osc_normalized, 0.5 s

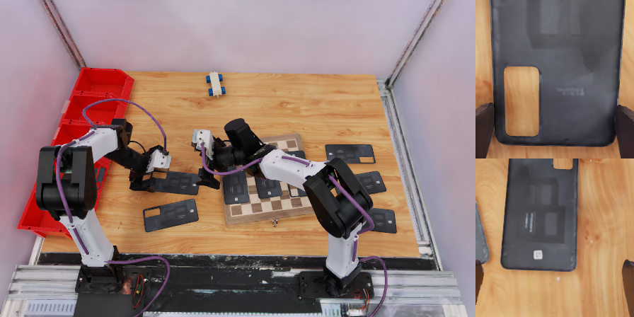R 308 81 102, 7 88 -46, 100 -6 4, 91. L 309 234 18, -5 -62 -78, -100 7 0, 76. Camera -157 -26 992, 49 0 -87, 2 -100 1

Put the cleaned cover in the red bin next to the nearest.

[0.000, 0.000, 0.000, 0.000, 0.000, 0.000, -1.00, 0.016, -0.022, 0.243, -0.035, -0.135, 0.019, -0.35]
